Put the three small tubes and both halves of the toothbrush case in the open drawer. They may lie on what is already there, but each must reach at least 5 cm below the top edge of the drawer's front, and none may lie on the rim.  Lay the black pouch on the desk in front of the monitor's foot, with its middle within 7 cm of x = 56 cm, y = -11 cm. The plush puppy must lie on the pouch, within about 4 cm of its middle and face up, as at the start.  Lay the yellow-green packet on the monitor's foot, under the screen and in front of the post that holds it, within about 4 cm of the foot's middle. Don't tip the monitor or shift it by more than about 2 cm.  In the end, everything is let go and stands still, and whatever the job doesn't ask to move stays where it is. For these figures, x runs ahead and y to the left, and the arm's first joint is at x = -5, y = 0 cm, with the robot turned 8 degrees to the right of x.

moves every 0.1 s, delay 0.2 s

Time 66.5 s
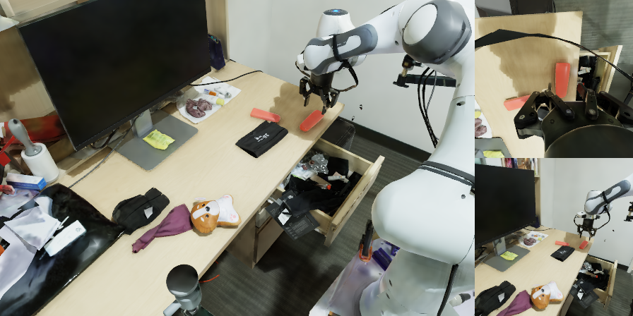C546 R567691497499600500576501435067e598573393

hold
hold
hold
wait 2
R498508500
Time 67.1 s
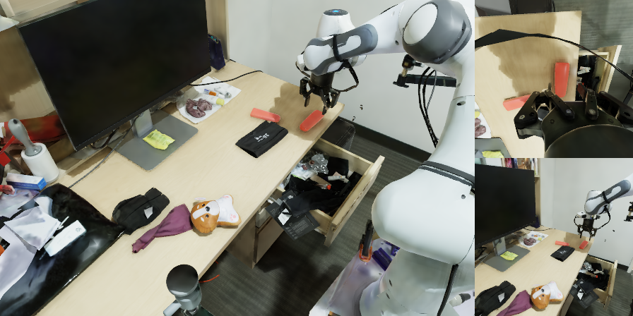C546 R567691497500600500576500435067e597572393

R497516499
R495523499500501500500
R494528500
R493530504
R492532506
R493528508502502500500
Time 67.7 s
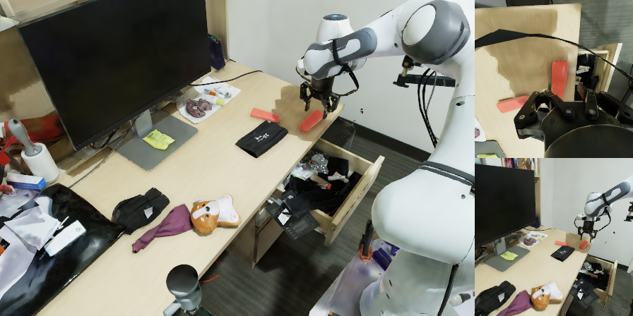C546 R568695494500600498576499435067e597573394

R494525509503502500500
R495519511503502500500
R496515511503501499500
R496511511503501499500
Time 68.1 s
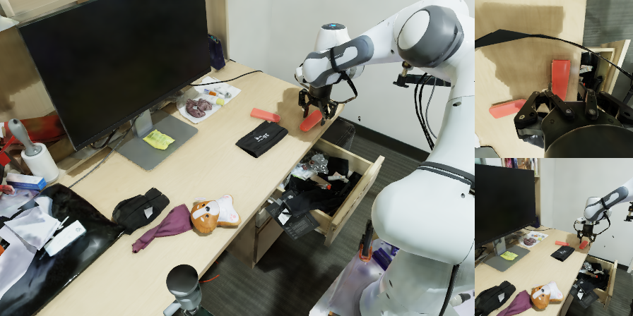C546 R567701493499600498576499435067e597576395

R496509512503501499500
R495508512503501499500
R496509512503501499500
R496509512503501499500
R496508511
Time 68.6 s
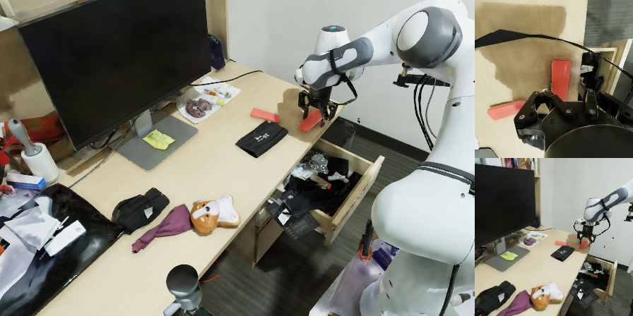C546 R567702493499600498576499435067e597577396

R498507509501501499460
R499504506501501500460
R501502504500500500460
R501500501500500500460
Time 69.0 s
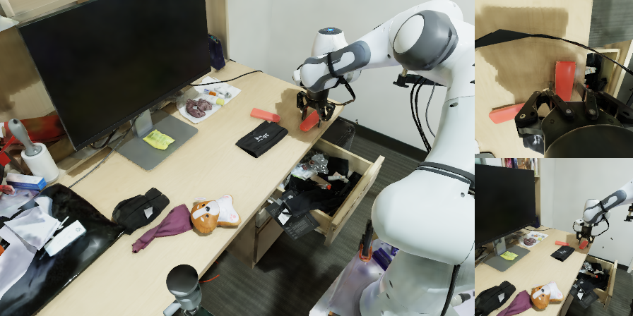C546 R566704495500600500575500434059e596579397

R501500499500500500460
R501501497499500500461
R500483497499500500461
R500465497499500500461
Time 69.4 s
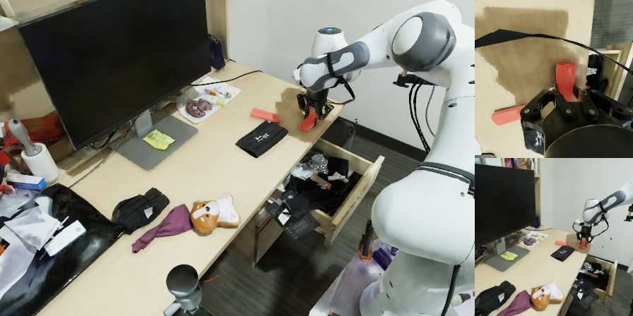C546 R566704497500600501575501434039e596579397

R501454497
R501447494
R501457491
R500470488
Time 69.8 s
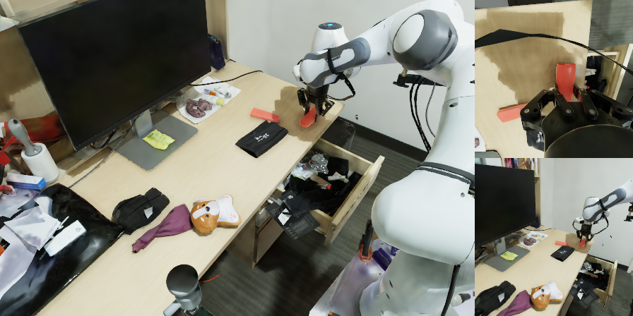C546 R566699499501600502575501434039e596578396

R499483486497500502490
R498491484497500502490
R498493484497500502490
R498492485497500502490
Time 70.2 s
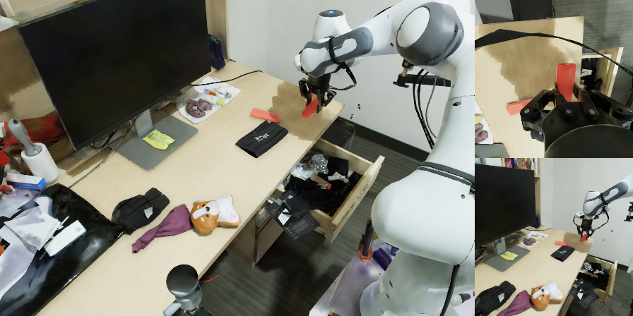C546 R566692500502600503575501434039e596574395

R499491487497499502490
R501491490
R501493494
R501497497
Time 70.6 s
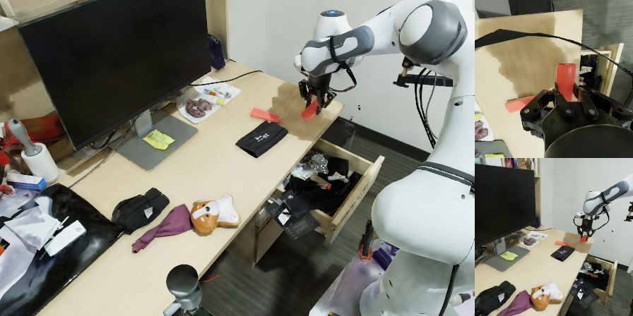C546 R566691497500600501575500433039e596573394

hold
R499502501
R499502502
R499502503
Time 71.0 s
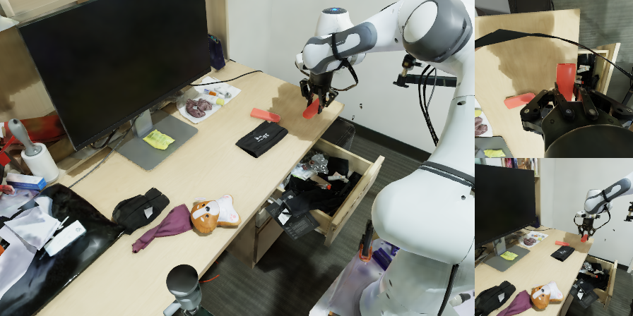C546 R566689495500600500575500434039e597571393

R499502503
R499502503
R499502503
R499502503
R499502503
R499502503
R499502503
R499501503
R499501503
R499501503
R499500503
R499500503
R499500502
hold
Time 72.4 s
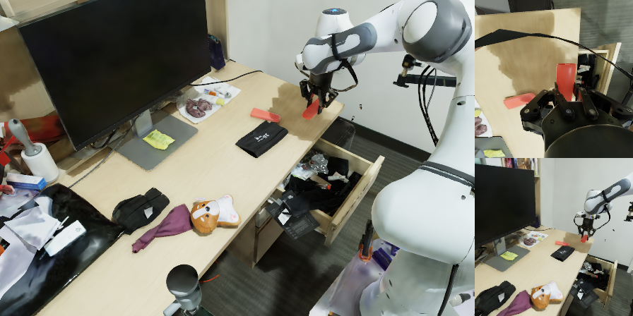C546 R566690496500600500575500434039e597571393

hold
hold
hold
hold
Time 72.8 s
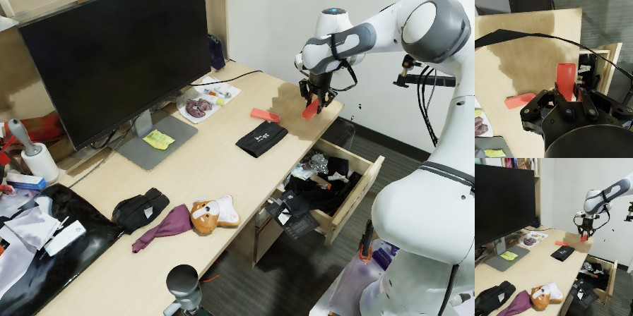C546 R566690496499600500575500434039e597571393

R505500488500513500490
R509501475500526500490
R512501463500537499490
R516499452500543498490
R519495443500545498490
R521493438501546498490
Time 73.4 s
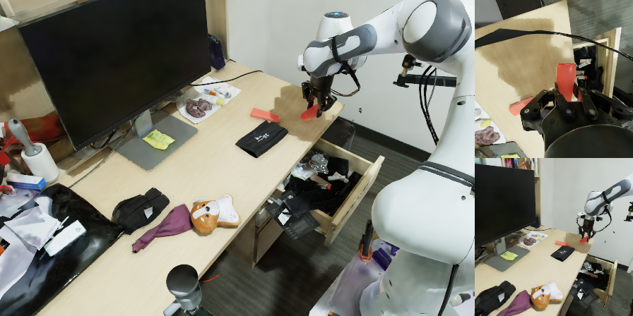C546 R566692493498600499558500419039e597569392

R522493436501547498490
R522495436500547497490
R521498439500548498490
R520500444500548498490
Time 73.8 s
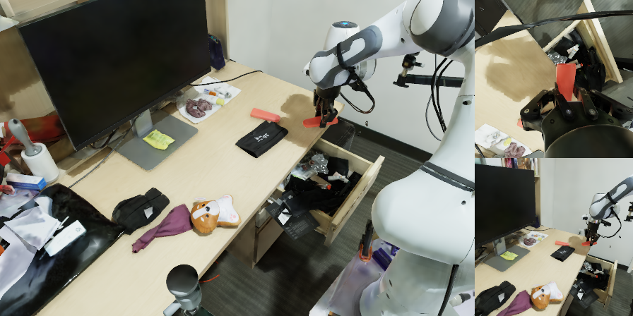C546 R570693482498600500523500403039e596562387

R517503450501547498490
R515505454501547497490
R513508459501542498490
R511511463501538498490
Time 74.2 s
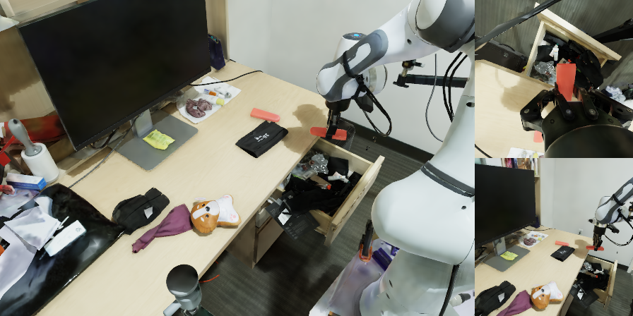C546 R576696468498600499470499404039e594555381

R513528471501526498490
R515545478501516498490
R515566488500508499490
R515584496500504500490
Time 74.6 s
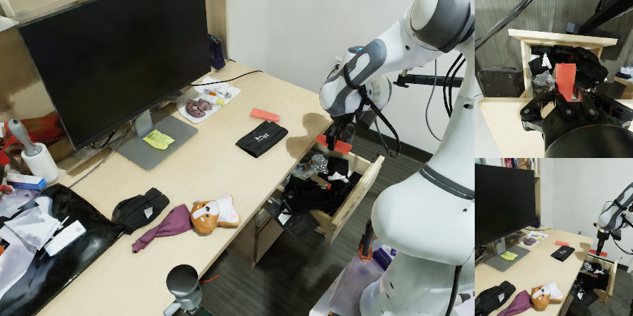C546 R580702461500600500441500419039e592554381

R514591501
R514592505
R510578506
R506563506
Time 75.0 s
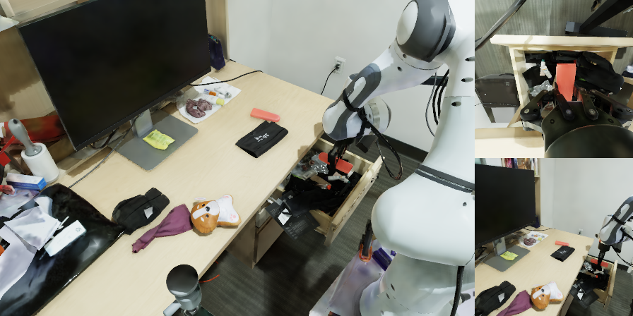C546 R584719458499600499437499422039e593564389

R502546506
R500534505
R501522502
R501513501
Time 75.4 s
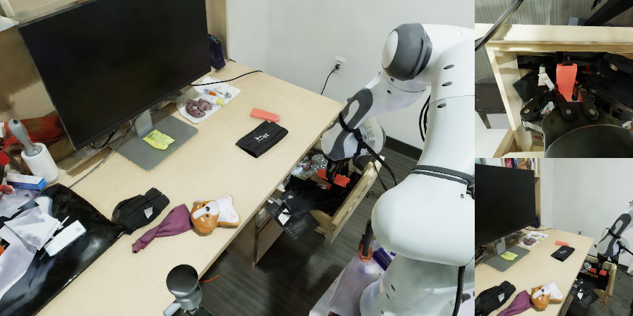C546 R586742459499600499437498422039e594581398

R501506500501501498518
R500503498501501499518
R500501497501501499518
R499501497501501499511
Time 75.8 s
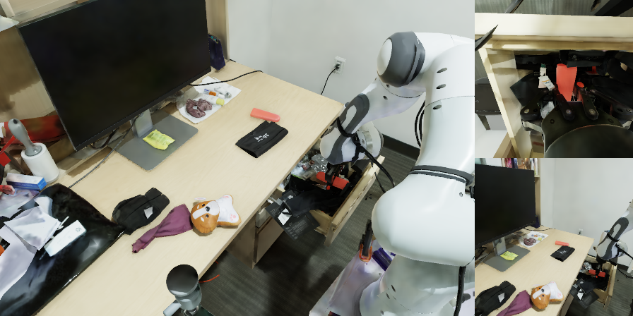C546 R587746460499600499437499422039e594585400

R500501496
R499501496
R499500496
R499499496
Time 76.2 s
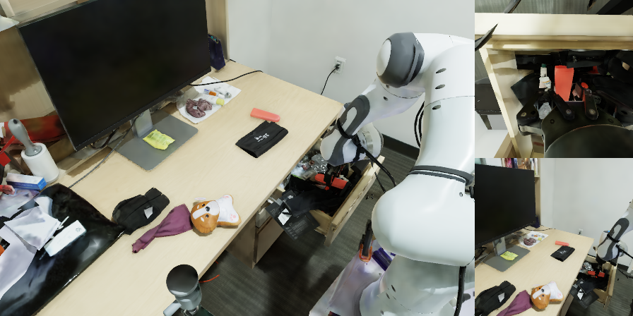C546 R587746460500600500437500423056e593586400

R500499497
R500498497
R501498498
R501498499
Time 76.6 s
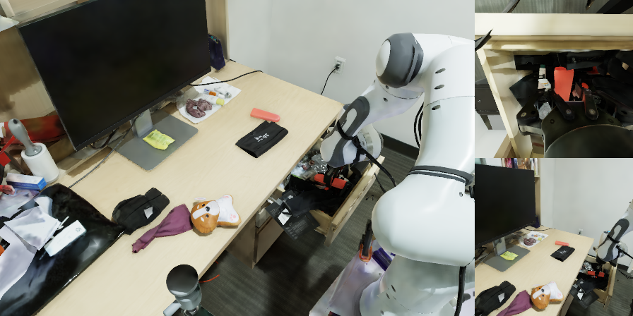C546 R586746460500600500436500423056e593586400

R501497500
R500497500
R500497500
R500497500
R500497500
R500498500
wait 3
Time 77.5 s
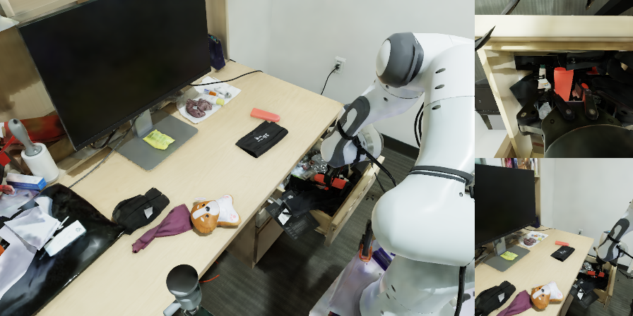C546 R587746459500600501436501423056e593586400

hold
hold
R499482499
R499464499
R494437498499500500511
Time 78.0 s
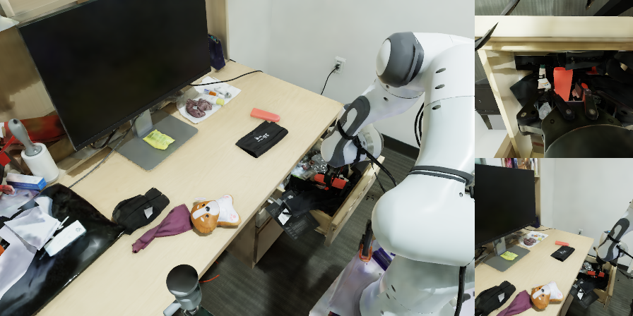C546 R587746459500600501436501423056e593584399

R489416496499500500511
R486403490498499500508
R485397483498498501500
R480400483498497501500
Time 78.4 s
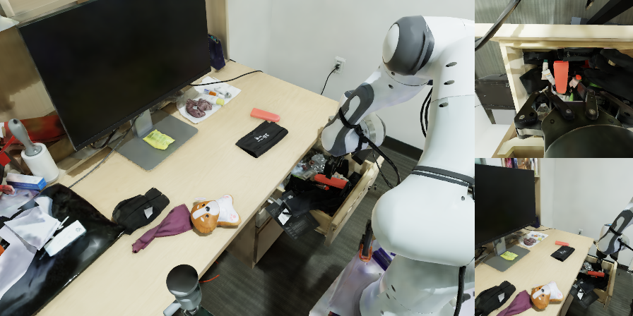C546 R585731461501600502438502422067e592573394

R476404485498496501500
R460424503498495501500
R446441521498494502500
R435465540498495502500
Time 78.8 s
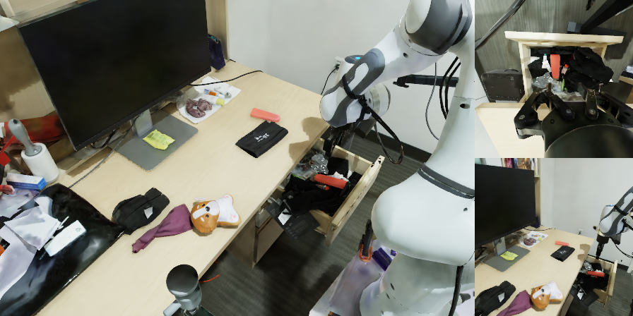C546 R578702460502600502440503420067e590554381

R429483555498495502500
R426497566498496503500
R424507573497497503500
R424514577497498503500
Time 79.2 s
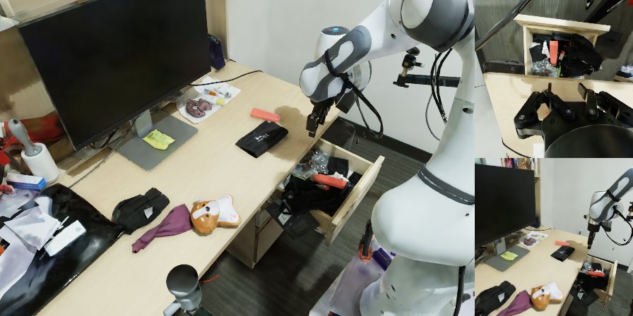C546 R563688466503600502445504416067e585549376

R425517579497498503500
R430518577498498503500
R435518574498498502500
R451517562
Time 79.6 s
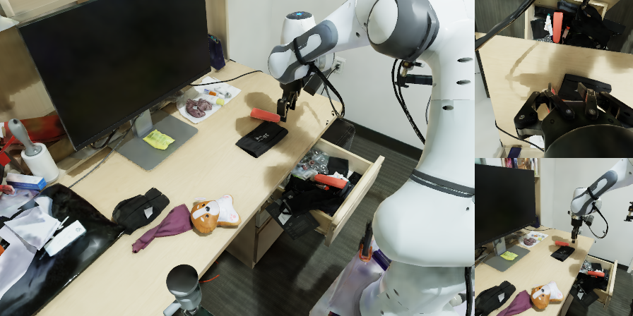C546 R539686486502600502450502413067e576562388

R464516552
R480515537
R492513526
R499511518
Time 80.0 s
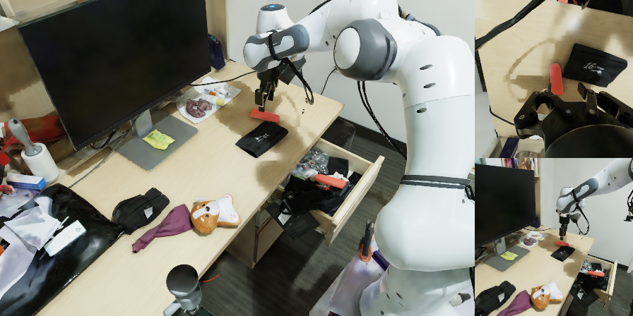C546 R523688500501600501452501412067e568578396

R502509513
R502507510
R501507508
R500505509
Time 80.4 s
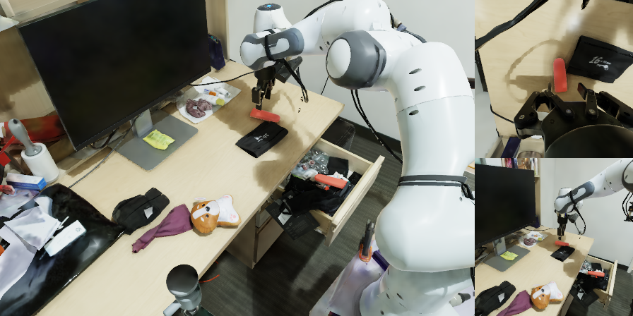C546 R522689503501600501451501413067e566584398

R499501509
R499497508
R499494506
R499494503
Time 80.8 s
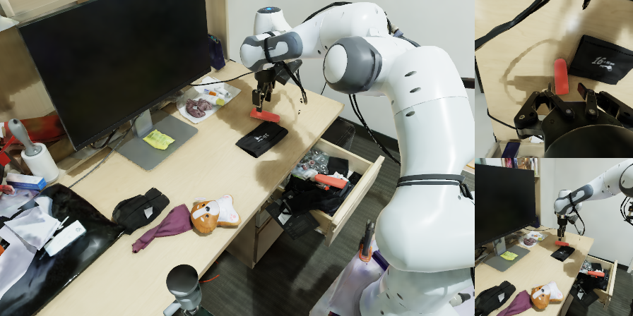C546 R522692504501600499451500413067e566587399

R499496500
hold
R500501497
R500501497
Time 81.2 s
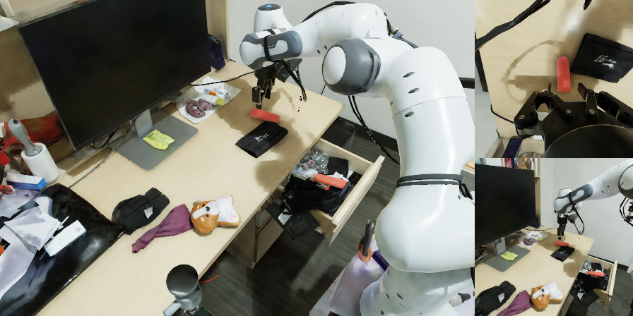C546 R522691506501600500451501413067e565588400

R500501497
R500501497
R500501497
R500501497
R501500498
hold
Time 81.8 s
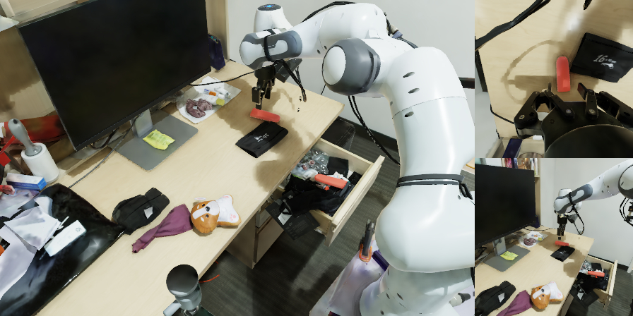C546 R522691506501600500451500413067e565588400

hold
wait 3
R499506500500496501493
R499514500500492501493
R498520500500490501500
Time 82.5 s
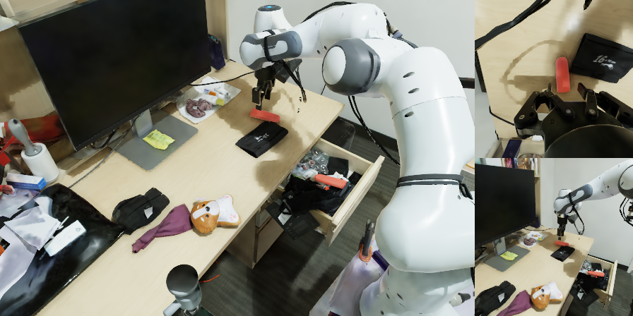C546 R522691505501600500452500413066e565588400

R497526502501489501500
R497529504501492501500
R497530505502495501500
R498525507502498500500
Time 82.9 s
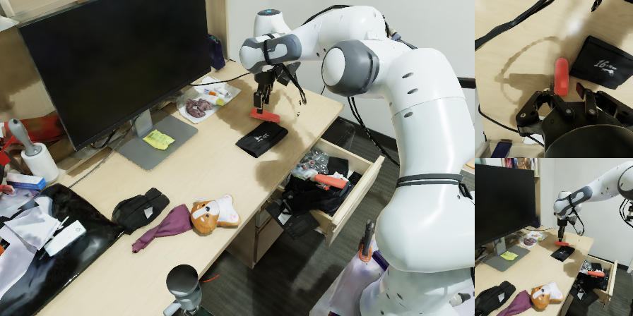C546 R522694504501600498459499409060e565589400

R498521509
R499514510
R498510511503499500500
R498507512503499500500
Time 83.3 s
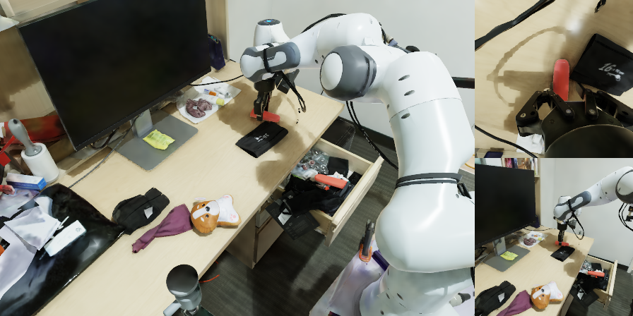C546 R522702502500600497462497407060e565592401

R498505512503500500500
R498505512503500500500
R498505512503500500500
R498505512503500500500
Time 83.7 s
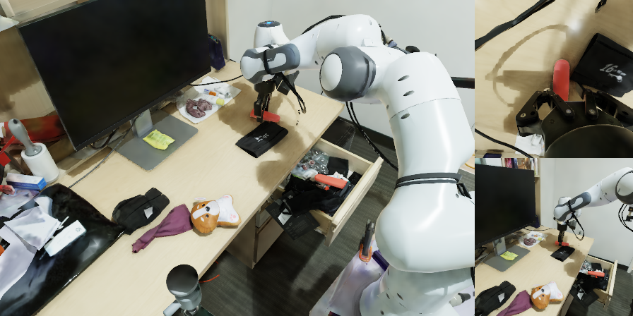C546 R522703502500600497463497407060e565593401

R498505511503500500500
R498504508502500499460
R498502505502500499460
R498500503501500500460
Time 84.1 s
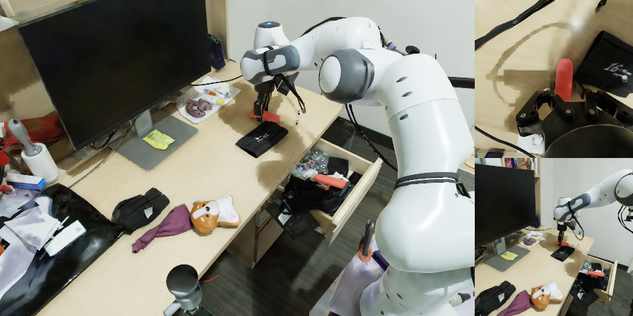C546 R522703504500600499463499407060e565594401

R499499501500500500460
R500500498500501500461
R501501498499501500461
R501482498499501500461
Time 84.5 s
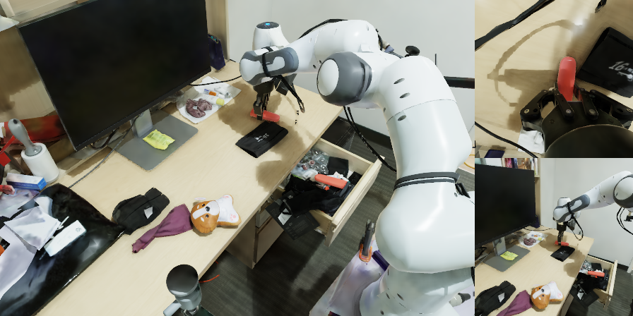C546 R521704506500600501463501407039e564596401

R501464498
R501454497
R503448494
R505460491
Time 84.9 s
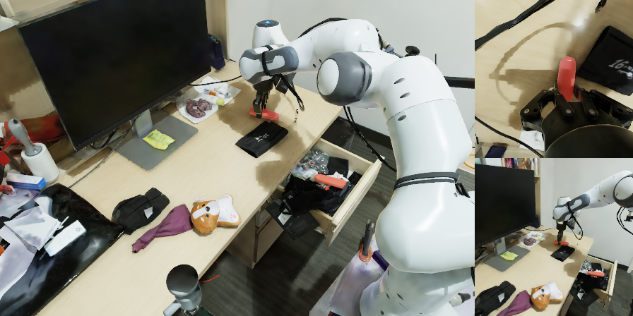C546 R521703507500600501463501407039e564596401

R506474489
R506488487497501500490
R506495486496501500490
R505496486496501500490
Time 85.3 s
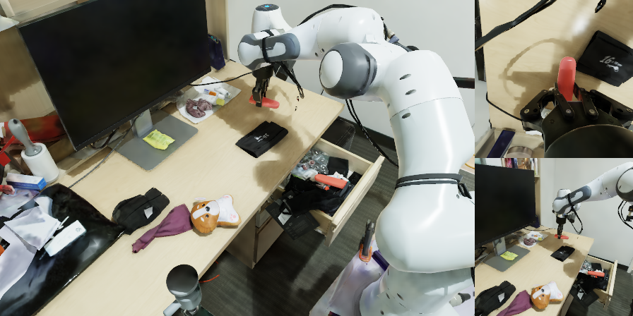C546 R520691509500600503463503407039e564591400

R505495487497501500490
R504495488497501500490
R503495488
R501498490
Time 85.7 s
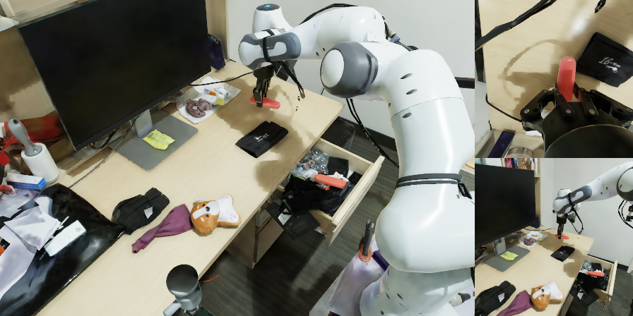C546 R521690508500600502463502407039e565590400

R500500493
R499502496
R499503499
R499502501
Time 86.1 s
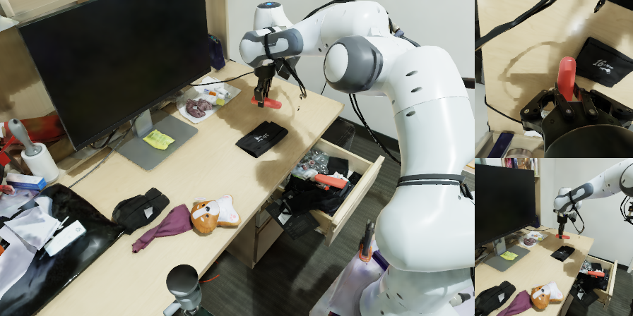C546 R522689505501600500463500407039e566587399

R499501503
R500500504
R500500504
R500500504
R499500504
R499500503
R499500503
R499500503
R499501503
R499501503
R499502502
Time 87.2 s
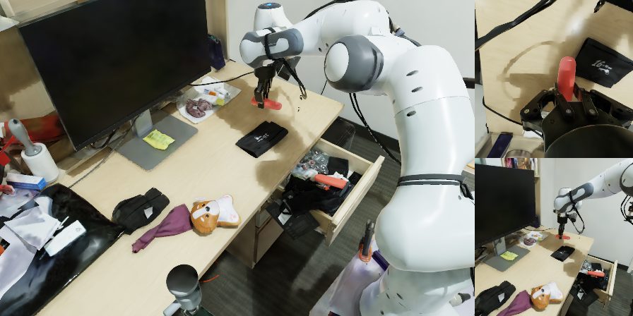C546 R522689504501600499462500407039e566586399

R499502502
R499502502
R499502502
R512503490500501500490
R525503478500503500490
R546503458500507500490
R564499440499509500490
R576494425499511499490
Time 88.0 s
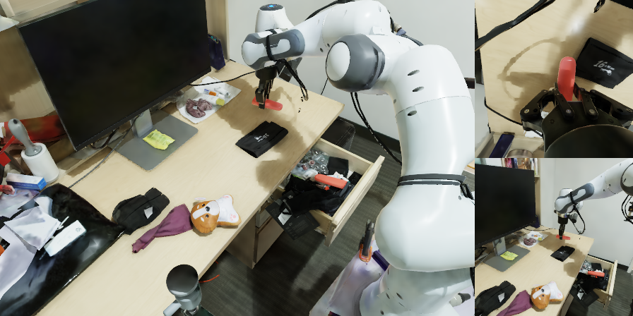C546 R524691505500600501461501408039e568584399

R581490415498511498490
R581490407498511498490
R578491404498510498490
R576496406499510498490
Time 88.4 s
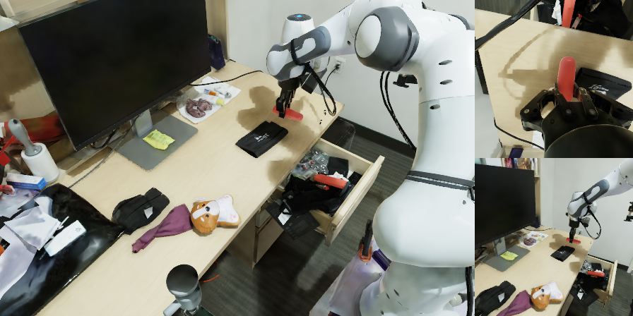C546 R543693493498600501452500413039e578570393

R574500409499510498490
R569516418499510499490
R564530427500510499490
R548551451500506499490
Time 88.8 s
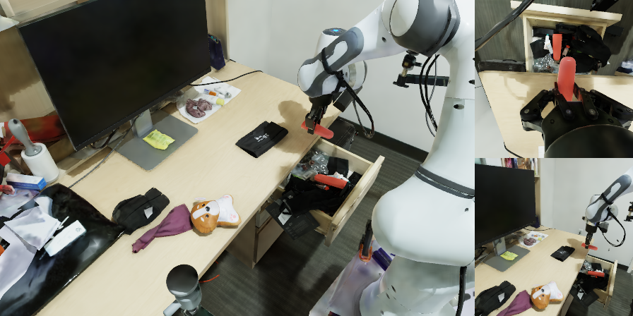C546 R566695472499600500442500419039e586556384

R533567472
R522578496
R519585514500497501490
R521582529501497501490
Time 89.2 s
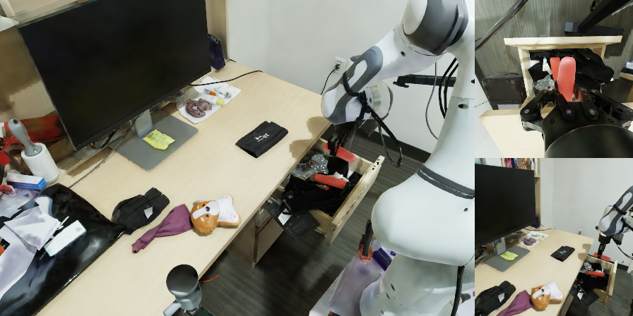C546 R583709459500600500435500424039e591557384

R526576539501496501490
R522563536502496501490
R516552529502496501490
R508541519501496501490
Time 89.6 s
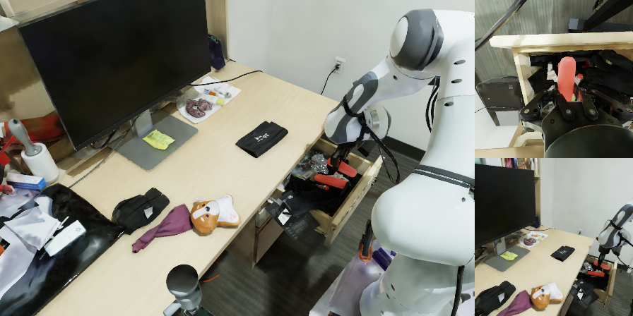C546 R590731465499600500434500425039e595574395

R501534511501496500490
R498522507501496500490
R497512504501496500490
R497505502500496500518
